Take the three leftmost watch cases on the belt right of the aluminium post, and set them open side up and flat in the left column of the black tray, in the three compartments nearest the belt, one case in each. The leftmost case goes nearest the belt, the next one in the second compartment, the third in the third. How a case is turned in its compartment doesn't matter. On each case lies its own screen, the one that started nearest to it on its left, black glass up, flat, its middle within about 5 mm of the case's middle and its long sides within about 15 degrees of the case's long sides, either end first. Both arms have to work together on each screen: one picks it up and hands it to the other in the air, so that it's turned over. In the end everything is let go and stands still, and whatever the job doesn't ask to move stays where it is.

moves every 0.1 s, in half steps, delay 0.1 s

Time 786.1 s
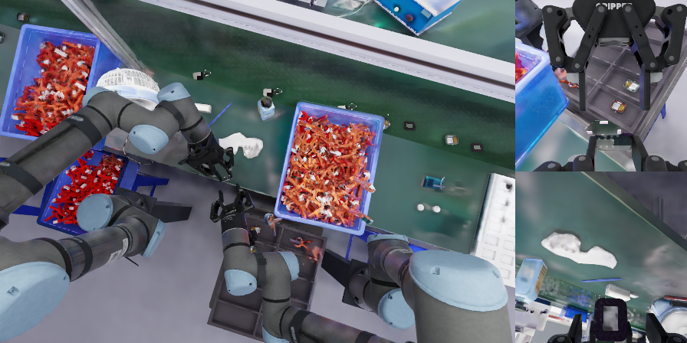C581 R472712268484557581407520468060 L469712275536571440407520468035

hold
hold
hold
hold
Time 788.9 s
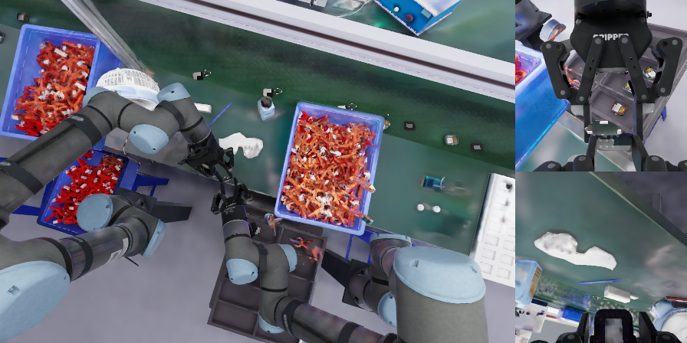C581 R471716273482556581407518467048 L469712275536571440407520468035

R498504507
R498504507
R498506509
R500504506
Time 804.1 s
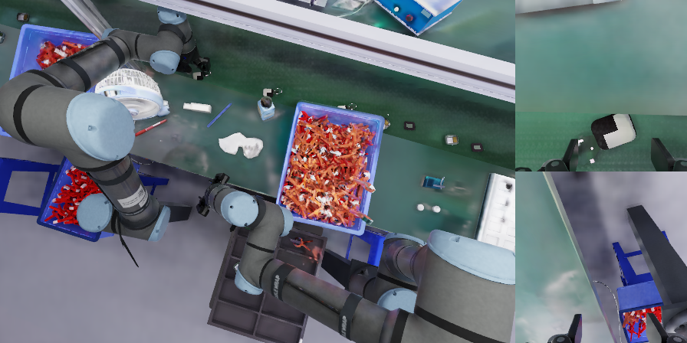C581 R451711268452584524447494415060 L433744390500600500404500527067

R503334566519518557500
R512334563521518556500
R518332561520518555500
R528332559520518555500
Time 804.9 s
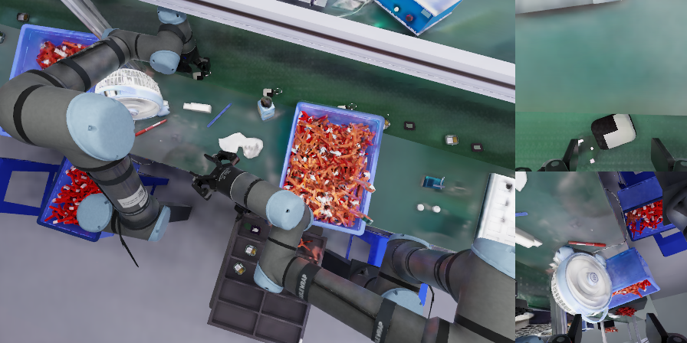C581 R454673281426552543441482421060 L433744390500600500404500527067

R511472509503504510500
R508484506
R505490503
R503494503
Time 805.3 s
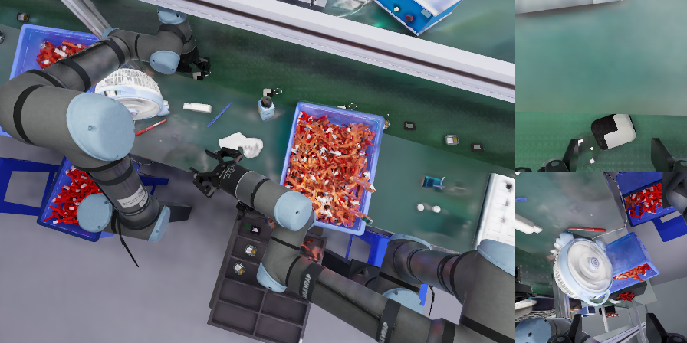C581 R455670282425549544441481422060 L433744390500600500404500527067

hold
hold
hold
hold
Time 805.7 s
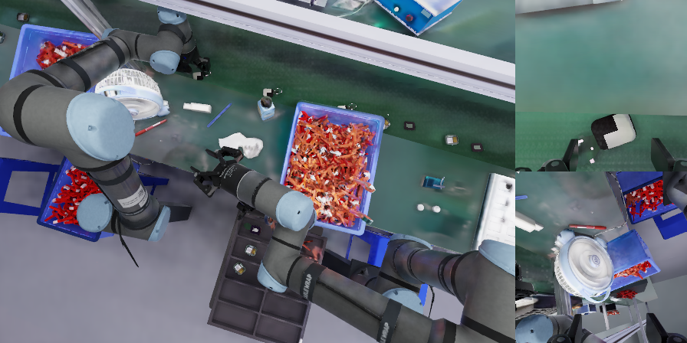C581 R456670283425548545441480422060 L433744390500600500404500527067

hold
L499508498500500500495
L498516499500500500495
L498522499500500500495
L498526499
L498528499
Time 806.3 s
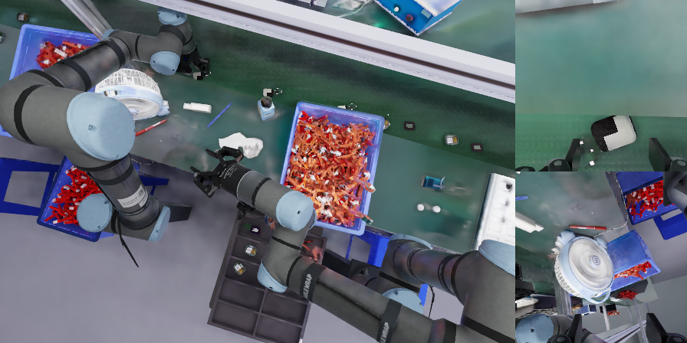C581 R456670283425548545441480422060 L433746390500600500404500527062

L498524499
L498522499
L498520499
L497520497
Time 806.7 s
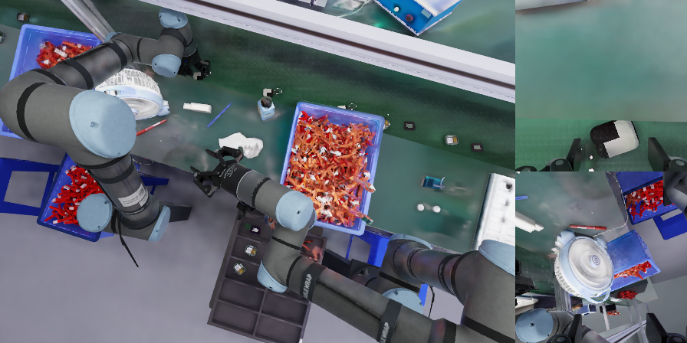C581 R456670283425548545441480422060 L433748389500600500404500527062

L497518497
L497518497
L497516497
L498514499
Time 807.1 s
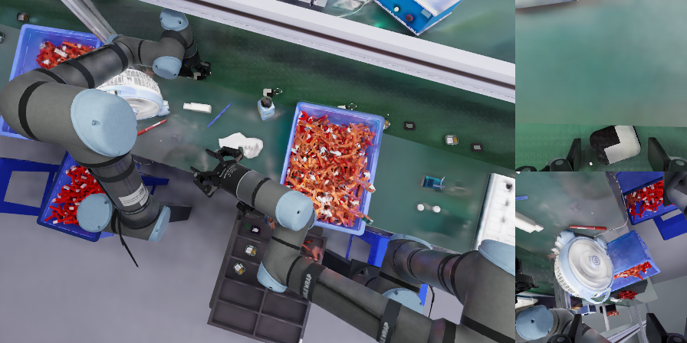C581 R456670283425548545441481422060 L433750389500600500404500527062

L498512499
L496510501
L496510501
L496510501
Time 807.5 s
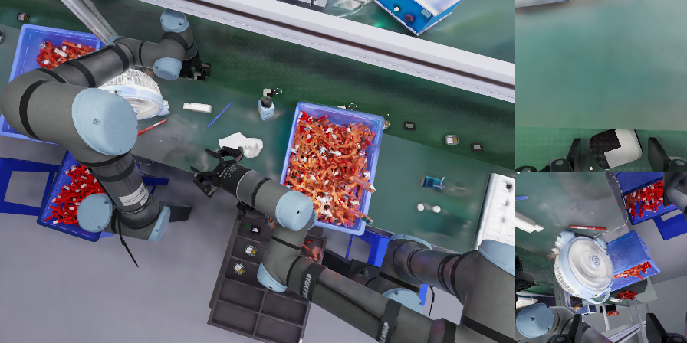C581 R456670283425548545441480422060 L433751389500600500404500527062

L498508501
L498508501
L498508501
L498508501
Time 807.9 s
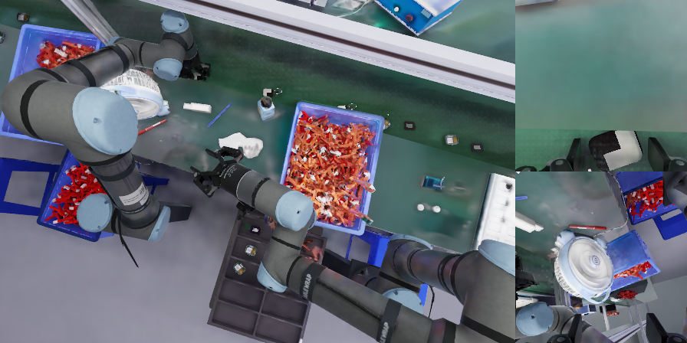C581 R456670283425548545441480422060 L433752389500600500404500527062

L498508501
L498508501
L498510501
L498510501
L498512499
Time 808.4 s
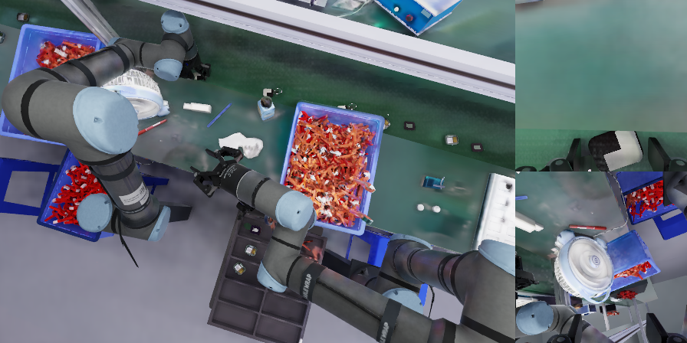C581 R456670283425548545441480422060 L433752389500600500404500527063

L498512499
L500500500
hold
hold
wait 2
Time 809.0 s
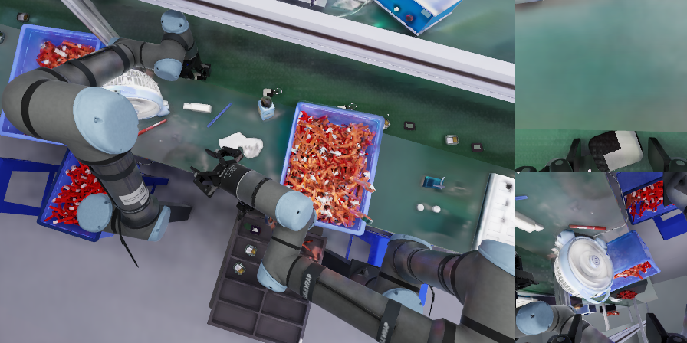C581 R456670283425548545441480422060 L433752389500600500404500527063

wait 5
L498498499
L498494499
L498494499
L498494499
L498494499502500499460
L498494501502500499460
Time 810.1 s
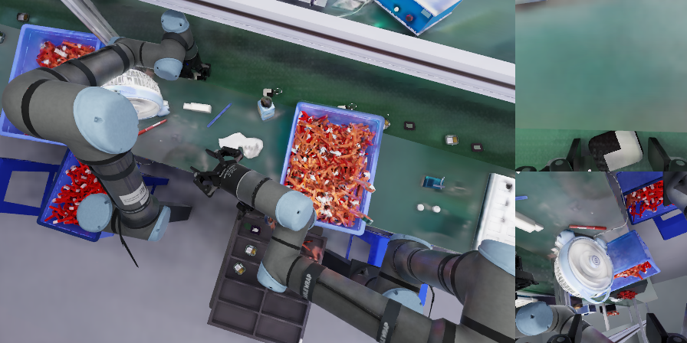C581 R456670283425548545441480422060 L433752389500600500404500527063

L498496501502500499460
hold
L500500500500500500460
L500500500500500500460
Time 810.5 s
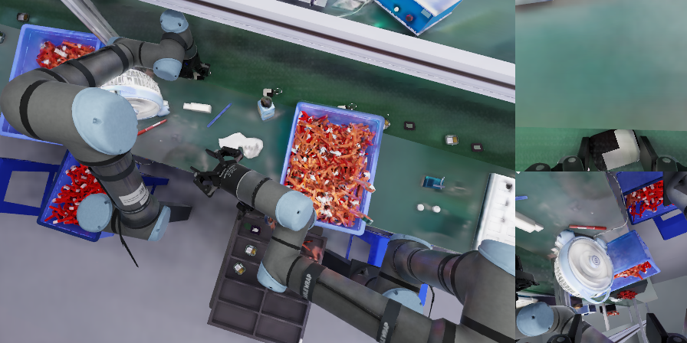C581 R456670283425548545441480422060 L433751389500600501404500527048

L500502500500500500460
L500502500500500500460
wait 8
L501498504
L503494510
L503476512
L504458513
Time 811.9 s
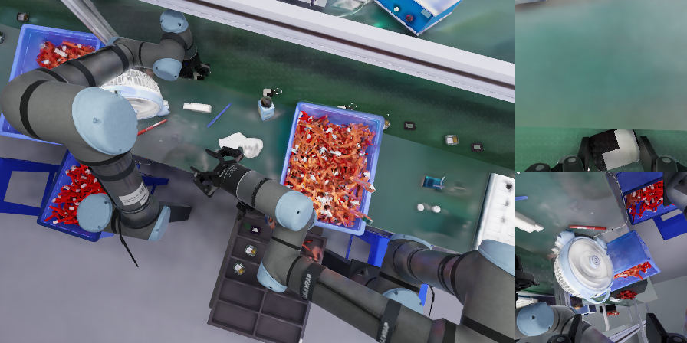C581 R456670283425548545441480422060 L433751389500600501404500527048

L496432480502506487490
L487410448504510472490
L481394414505516461490
L478390388505520453490
